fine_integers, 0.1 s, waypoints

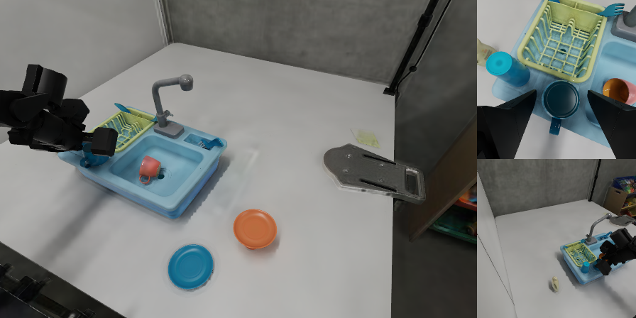R 489 161 138, 51 17 -84, 31 -95 0, 69. Camera 206 -359 576, 65 28 -71, 40 -91 1
48917,16149,13831,-28916,-4619,-8493,6860

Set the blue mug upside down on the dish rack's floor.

48466,16168,13826,-28977,-4623,-8435,5022
